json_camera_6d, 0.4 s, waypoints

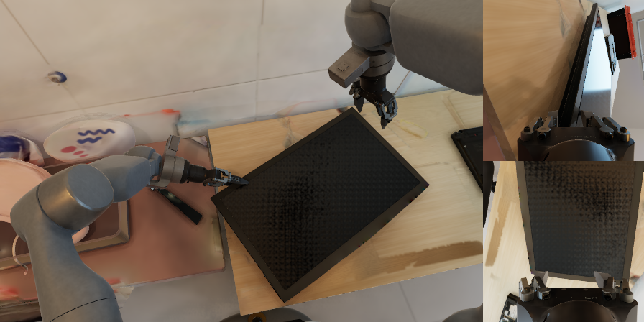R 312 -102 763, 33 45 83, -54 -63 56, 70. L 3 67 952, 90 21 38, 42 -24 -87, 35. Camera 927, 0 -46 -89
{"right": {"position": [0.312, -0.102, 0.763], "rotation": [-0.776, 0.629, -0.040, -0.540, -0.630, 0.558], "gripper": 0.070}, "left": {"position": [0.003, 0.067, 0.952], "rotation": [0.091, -0.948, 0.305, 0.423, -0.240, -0.874], "gripper": 0.035}}

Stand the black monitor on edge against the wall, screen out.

{"right": {"position": [0.312, -0.102, 0.763], "rotation": [-0.776, 0.630, -0.040, -0.540, -0.630, 0.558], "gripper": 0.074}, "left": {"position": [0.009, 0.052, 0.934], "rotation": [0.081, -0.958, 0.275, 0.393, -0.223, -0.892], "gripper": 0.000}}
